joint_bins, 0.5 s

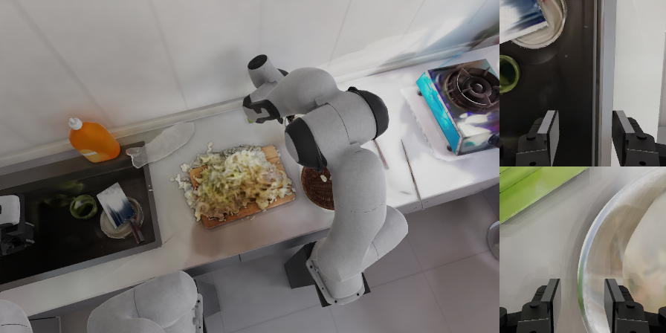R joints 17 29 -12 -115 -15 129 2, 546 -288 261, -19 -32 -93, -47 -80 38, 30. L joints 9 -35 33 -143 20 111 74, 270 560 520, 0 0 -100, -100 0 0, 36. Camera -44 32 1372, 36 -11 -93, -28 -96 0

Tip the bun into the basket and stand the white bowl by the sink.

127 128 128 128 128 128 128 89 128 128 128 128 128 128 128 109
